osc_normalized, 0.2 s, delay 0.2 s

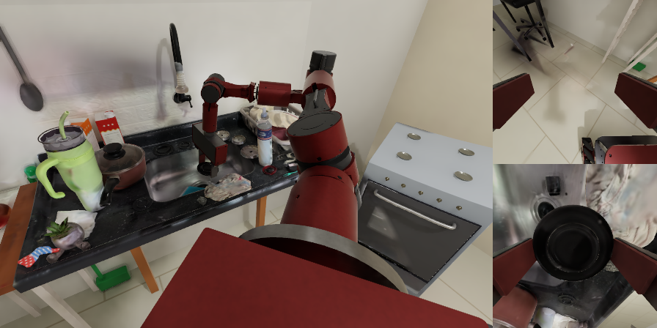R 427 -651 73, 13 0 -99, -85 52 -11, 80. L 470 416 -129, 76 -1 -65, 0 -100 2, 92. Base. Head -69 37. Camera 52 -54 606, 28 -75 -60, -93 -36 1

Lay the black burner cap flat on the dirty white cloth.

[-0.061, 0.000, -0.012, 0.002, 0.020, 0.007, 0.15, 0.000, 0.000, 0.000, 0.000, 0.000, 0.000, -0.99, 0.000, 0.000, -0.004, 0.000, 0.000]
